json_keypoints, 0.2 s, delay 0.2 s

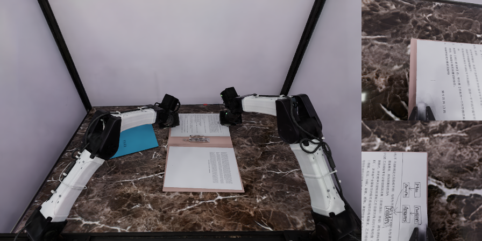R 552 -226 21, 52 -1 -85, -2 -100 0, 8. L 565 63 20, 67 -15 -73, -3 -99 17, 8. Camera -185 2 657, 77 1 -64, 0 -100 -2
{"right": {"points": [490.0, -224.1, 123.7, 552.7, -211.6, 21.2, 552.0, -240.0, 21.2]}, "left": {"points": [485.0, 80.6, 108.2, 564.5, 49.2, 22.7, 565.3, 77.1, 17.9]}}

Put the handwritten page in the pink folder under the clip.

{"right": {"points": [485.7, -223.3, 125.8, 548.7, -214.8, 23.5, 548.3, -234.8, 23.5]}, "left": {"points": [480.8, 82.6, 109.2, 560.2, 55.2, 23.0, 560.9, 74.9, 19.6]}}
